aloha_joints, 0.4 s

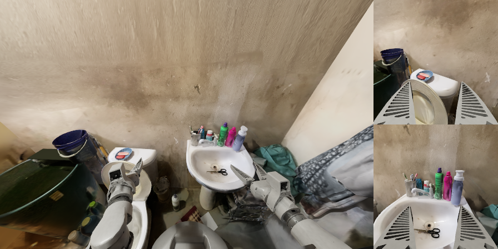R joints -111 -1 19 -144 12 -9 18, 398 -279 132, 96 13 -26, 14 -99 0, 119. L joints 107 -6 7 -154 0 26 25, 398 330 143, 85 40 -34, 42 -91 0, 119. Base. Camera 50 24 619, 84 0 -54, 0 -100 0
[1.864, -0.098, 0.116, -2.694, 0.001, 0.450, 0.440, 0.99, -1.945, -0.022, 0.324, -2.513, 0.214, -0.149, 0.311, 0.99, 0.000, 0.000, 0.000]

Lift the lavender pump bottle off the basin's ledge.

[1.864, -0.098, 0.116, -2.694, 0.001, 0.450, 0.440, 0.99, -1.945, -0.022, 0.324, -2.513, 0.214, -0.149, 0.311, 0.99, 0.020, -0.001, 0.000]
